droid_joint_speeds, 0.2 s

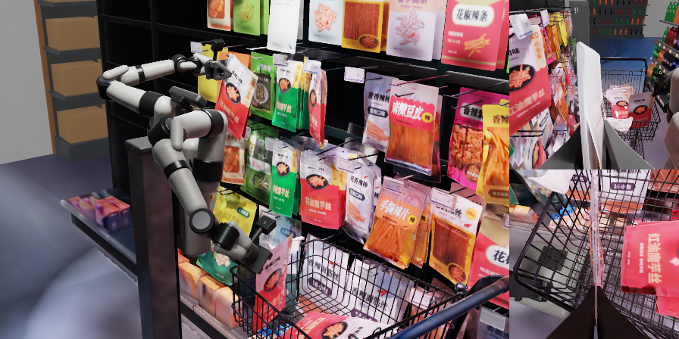R joints -80 148 -116 -81 59 -31 -77, -40 -496 992, 66 30 -69, 28 -95 -15, 1. L joints -95 107 -62 -126 102 10 -77, 302 120 1375, 3 -100 -6, -100 -3 0, 14. Torso joints 599. Base. Camera -881 -1586 1768, 57 75 -34, 80 -60 0

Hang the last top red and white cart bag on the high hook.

[0.48, 0.36, 0.61, -0.33, 0.18, 0.02, -0.27, 1.00, 0.00, 0.00, 0.00, 0.00, 0.00, 0.00, 0.00, 1.00, 0.000, 0.000, 0.000, 0.00]
